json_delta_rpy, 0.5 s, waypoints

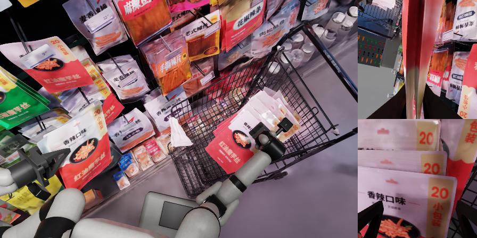R 474 -377 862, 46 -1 -89, -54 -79 -27, 84. L 208 201 1303, 73 -45 -52, 39 89 -22, 16. Camera 116 -202 1954, 32 17 -93, 19 -98 -11

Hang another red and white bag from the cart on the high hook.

{"right": {"position": {"x": 1.2, "y": -1.1, "z": -28.5}, "rotation": {"roll": -0.7, "pitch": 0.1, "yaw": 0.3}}, "left": {"position": {"x": -1.1, "y": 0.1, "z": 2.0}, "rotation": {"roll": -0.7, "pitch": -0.2, "yaw": -0.3}, "grip": 0.11}}
